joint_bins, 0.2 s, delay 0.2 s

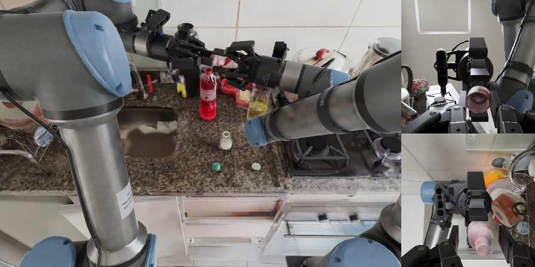R joints -65 -106 -127 53 133 89, 471 -31 371, 37 93 0, 0 0 -100, 47. L joints -84 -116 -77 -167 28 179, 480 -15 372, -37 -93 0, -93 37 0, 28. Camera -114 1 758, 65 1 -76, 1 -100 -1

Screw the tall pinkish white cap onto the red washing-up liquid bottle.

128 128 128 128 128 128 22 128 128 128 128 128 128 0
